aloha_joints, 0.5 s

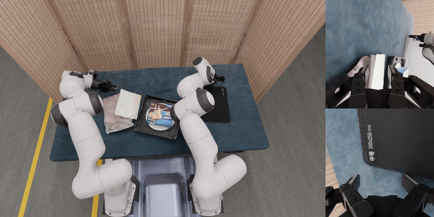R joints 31 65 -46 -87 8 141 140, 713 -418 31, 5 -58 -81, 10 81 -57, 77. L joints 21 54 7 -77 -57 91 4, 645 344 82, 2 -87 -50, 2 -50 87, 36. Camera -126 -23 1209, 47 1 -88, -1 -100 -2
[0.362, 0.949, 0.115, -1.351, -0.993, 1.591, 0.063, 0.42, 0.532, 1.127, -0.800, -1.514, 0.131, 2.458, 2.444, 0.90]

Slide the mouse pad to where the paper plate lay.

[0.362, 0.949, 0.115, -1.351, -0.993, 1.591, 0.063, 0.42, 0.620, 1.030, -0.807, -1.744, 0.128, 2.555, 2.425, 0.90]
